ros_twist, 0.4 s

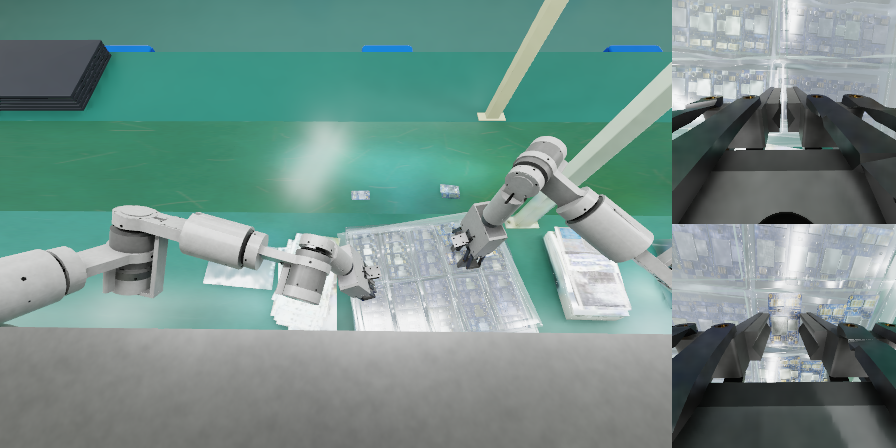R 425 -318 95, 0 -1 -100, 98 19 0, 33. L 339 -78 89, 7 -34 -94, -98 -19 0, 6. Base. Camera 107 2 898, 46 1 -89, 1 -100 -1

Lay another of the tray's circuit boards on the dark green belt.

right_twist: {linear: {x: 0.168, y: 0.098, z: 0.057}, angular: {x: 0.15, y: -0.24, z: -0.11}}
right_gripper: {position: 0.026}
left_twist: {linear: {x: 0.000, y: 0.000, z: 0.000}, angular: {x: 0.00, y: 0.00, z: 0.00}}
left_gripper: {position: 0.000}
cmd_vel: {linear: {x: 0.000, y: 0.000}, angular: {z: 0.000}}
